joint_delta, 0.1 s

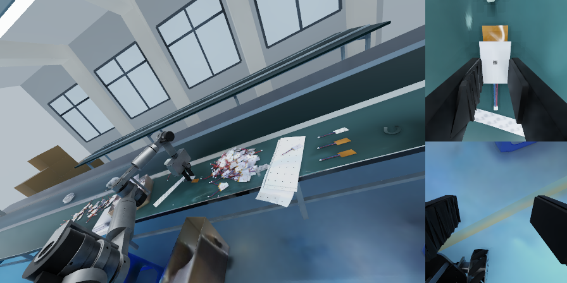R joints 119 -90 -59 -79 11 52 -10, 494 -392 -381, 27 2 -96, 2 -100 -2, 72. L joints -48 6 -1 -60 -87 95 78, 718 703 38, 0 0 -100, -98 -20 0, 26. Base. Head 41 34. Camera 359 14 517, 63 65 -42, 49 -76 -43

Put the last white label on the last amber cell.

L503500499494499498493499 B500500500 E500500
